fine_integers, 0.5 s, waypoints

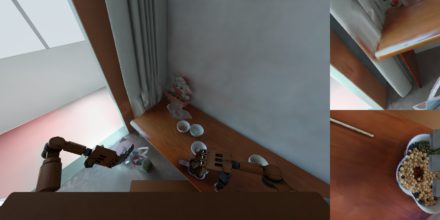R 245 -285 102, -39 -32 -86, -86 -20 47, 80, tips -132 -42 140, -182 -133 129, -161 -164 126, -136 -189 111. L 447 395 112, 91 31 -26, 32 -95 -1, 121, tips -131 38 143, -216 178 107, -191 209 105, -162 233 93. Base. Camera 89 2 880, 68 0 -73, 0 -100 0
24455,-28465,10218,20904,-15731,-1679,8012,-13203,-4210,13963,-18235,-13252,12932,-16116,-16392,12648,-13572,-18880,11103,44688,39476,11162,-23108,-3720,-17734,12100,-13138,3827,14284,-21640,17783,10655,-19143,20878,10480,-16183,23312,9274,0,0,0

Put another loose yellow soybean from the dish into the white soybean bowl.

24802,-28505,9637,20844,-16070,-75,7940,-13221,-4282,13910,-18179,-13214,12952,-16059,-16350,12670,-13577,-18883,11096,44709,39469,11171,-23103,-3725,-17738,12100,-13152,3744,14319,-21585,17743,10710,-19074,20825,10550,-16119,23259,9344,-2,0,-4
